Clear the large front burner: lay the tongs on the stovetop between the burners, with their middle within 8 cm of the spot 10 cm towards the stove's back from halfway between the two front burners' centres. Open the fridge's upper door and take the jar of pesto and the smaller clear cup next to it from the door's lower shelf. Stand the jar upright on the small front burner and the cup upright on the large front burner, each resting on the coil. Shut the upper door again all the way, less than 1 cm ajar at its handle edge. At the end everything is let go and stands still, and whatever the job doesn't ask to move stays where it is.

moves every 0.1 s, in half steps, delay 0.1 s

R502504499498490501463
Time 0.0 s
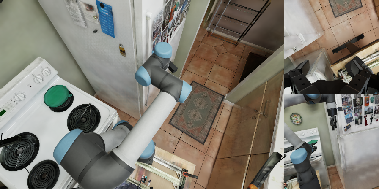C563 R523690359499600500557501418085

R502506496497480505463
R503512495497464508463
R503516492494452511490
R503518492493444514476
R503520492495440515490
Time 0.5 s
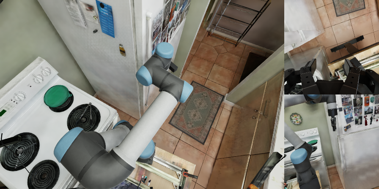C563 R523691359496600499567501426053

R502522493497438518500
R502522496499436520500
R500522497502436520500
R499524498504436520500
R497524500509436522500
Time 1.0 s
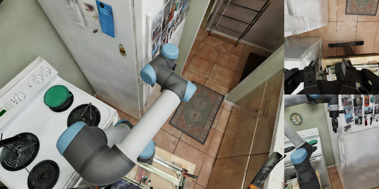C563 R524694358489599495587507451048

R495524504510438523500
R494526505514438525500
R491528508517440525500
R491530511521440524500
R489530515525442523500
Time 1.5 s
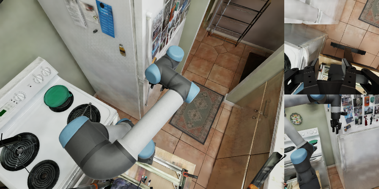C563 R523697359479598496596520483048

R487530519530444522500
R487530522533446522500
R487528527537448521500
R487528533540450518500
R488526537544454517500
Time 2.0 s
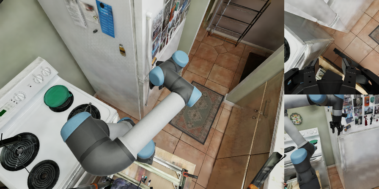C563 R522700362469595504594530515048

R487524540547458514500
R489520545550462512500
R488516547553464509500
R490512538543474507500
R490508538544476504500
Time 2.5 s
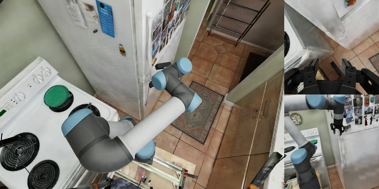C563 R520703369460590519586529543048

R492506539545480503500
R494504532540484503500
R495502537543486500500
R496500538545486500500
R495498534540488500500
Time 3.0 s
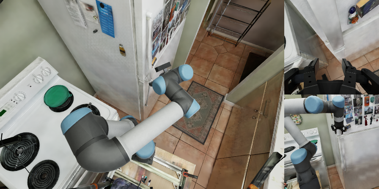C563 R520703375456583535580519557048

R495496534538490498500
R494496532536492498500
R494496532533494498500
R493496528528494499500
R490498525521496500500
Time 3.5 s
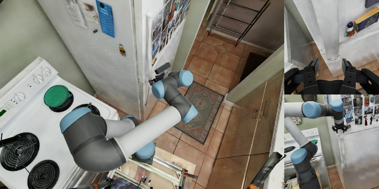C563 R519702380455575548577506563048

R487500522514498501500
R486502520508498501500
R485502519
R485504516
R483504515
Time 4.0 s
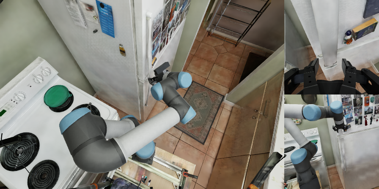C563 R518701384454571553576500565048

R485504513501500502500
R486506512
R488506511
R488506508
R490506506
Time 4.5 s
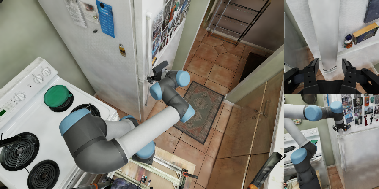C563 R516701386455571554576500565048

R490506506
R490506506
R490506506
R491506505
R491506505
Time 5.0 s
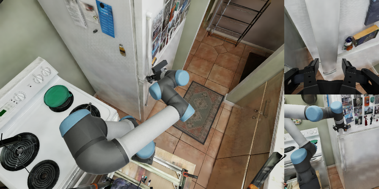C563 R515701387455571554576499565048

R490506504
R490506504
R490508504
R491508505
R491508505
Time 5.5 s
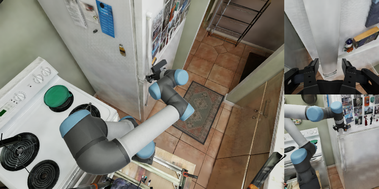C563 R515701388455571554576499565048

R491506505
R493506504
R493506501
R494506500
R496506498
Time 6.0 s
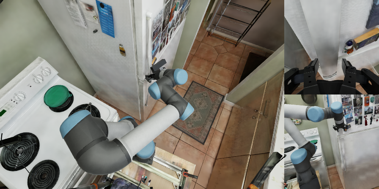C563 R514701389455571554576500565048

R496506498
R497504500
R499504498
hold
hold
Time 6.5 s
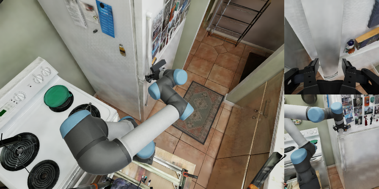C563 R513702389454571554576500565048

hold
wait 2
R501498502502500499477
R501498502502500499477
R500498500502500499477
hold
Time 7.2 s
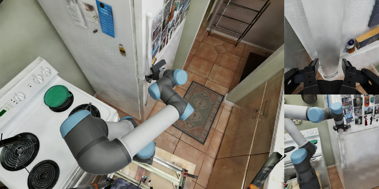C563 R513702389454571554576500565042

R500498500500500500489
R500500500500500500495
R500500500500500500495
R500500500500500500495
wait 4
R512500495500498500490
R522500489500496500490
R532500485
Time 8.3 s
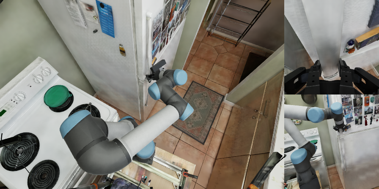C563 R514702388454570554576500565030

R531500484500494500490
R535498482499494498490
R538498483499494498490
R542500481499494498490
R544498480499492498490
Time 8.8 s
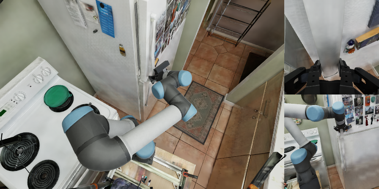C563 R518702386453570553574500567030

R547498480500492500490
R548498479500492500490
R547498480500492500490
R547498480500494500490
R547498480500494500490
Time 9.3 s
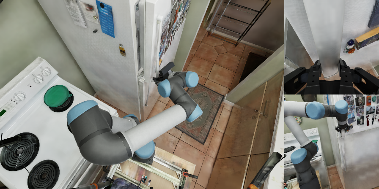C563 R525702383451570551572500570030

R548498482497494500490
R548498482497492500490
R548498482497492500490
R548498482500492500490
R548498482500492500490
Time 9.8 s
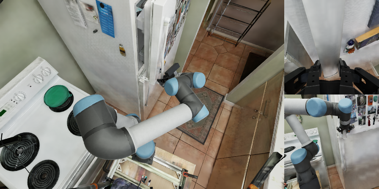C563 R532702380449571549569500572030

R545498485500494500490
R545498485500494500490
R543498486500494500490
R546498486498494501490
R546498486498492501490
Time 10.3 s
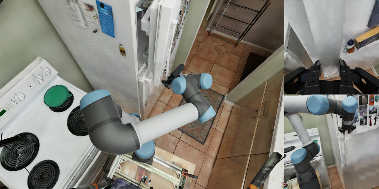C563 R538702378447571547566499575030

R548498485498492501490
R548498485500492500490
R549498486500492500490
R545498487500494500490
R545498487500494500490
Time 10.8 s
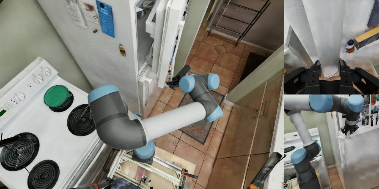C563 R545702376445570545563500577030

R546498489499494498490
R548498488499494498490
R550498488499494498490
R550498488498492501490
R550498488498492501490
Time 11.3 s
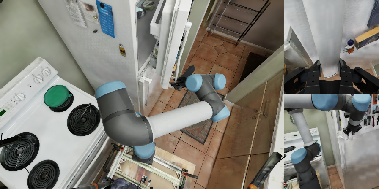C563 R552702374444571543561499579030

R550498488498492501490
R546498489500494500490
R547498490500494500490
R547498490
R550498491499494498490
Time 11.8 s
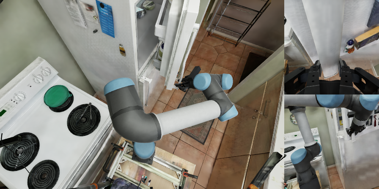C563 R559702373442571541558500582030

R552498492499494498490
R553498491499492498490
R553498491500492500490
R553498491500492500490
R549498492500494500490
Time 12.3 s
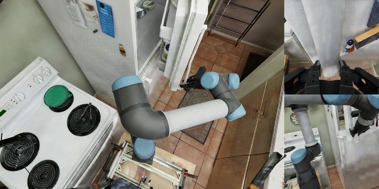C563 R566702371441571539555500584030

R547498493500494500490
R547498493500494500490
R550498493498494501490
R551498495498492501490
R553498494498492501490
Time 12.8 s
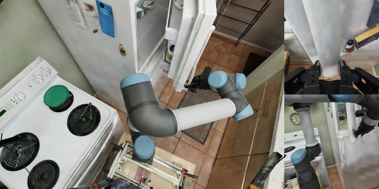C563 R573702370440571537552500585030

R553498494499492498490
R553498494499494498490
R549498495499494498490
R549498495
R550498496500494500490
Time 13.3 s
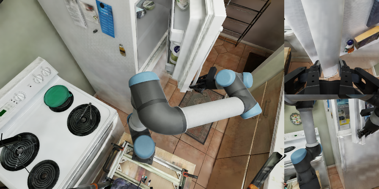C563 R580702370438571534549500587030

R550498496500494500490
R551498498500492500490
R553498496500492500490
R554498498500492500490
R554498498500492500490
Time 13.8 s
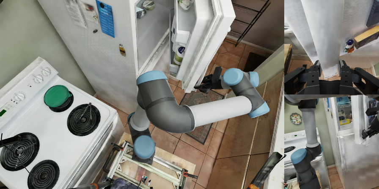C563 R587702369437571532546500589030

R548498497500494500490
R547498499500494500490
R548498500500494500490
R550498499499494498490
R551498500499494498490
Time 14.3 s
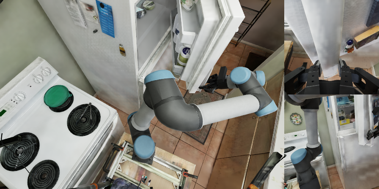C563 R594702369436571530542500591030

R554498501499494498490
R554498501500492500490
R554498501500492500490
R548498500500494500490
R547498502500494500490
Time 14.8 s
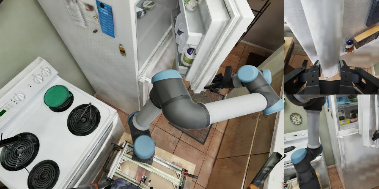C563 R601702369435571528539500592030

R548498503500494500490
R551498503500494500490
R551498503500492500490
R552498505500492500490
R552498505499492498490
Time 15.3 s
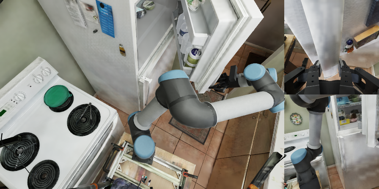C563 R608702369434571526536500593030

R552498505499492498490
R546498504499494498490
R546498504500494500490
R546498504500494500490
R548498506500494500490
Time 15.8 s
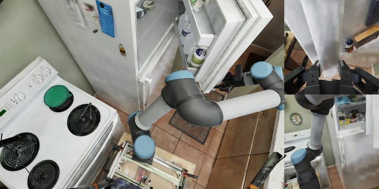C563 R615702370434571523533500595030

R551498506500492500490
R551498506500492500490
R552498508499492498490
R552498508499492498490
R546498507499494498490
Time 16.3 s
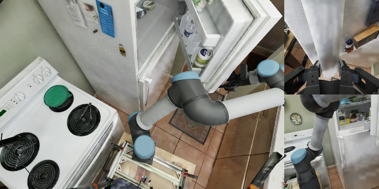C563 R622702371433571521529499596030

R546498507500494500490
R545498509500494500490
R545498509498494501490
R543498507498494501490
R541498507499494498490
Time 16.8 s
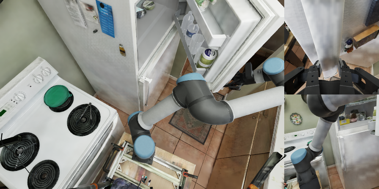C563 R629702372432571519526500597030

R538498507499494498490
R535498507499494498490
R532498506
R528498505
R525498504500496500490
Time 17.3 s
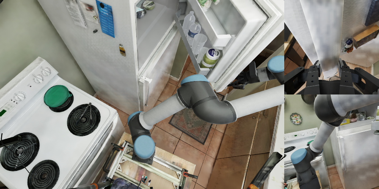C563 R635702373432571517523500597030

R521498503
R518498503
R518498503500496500490
R515498502
R515498502
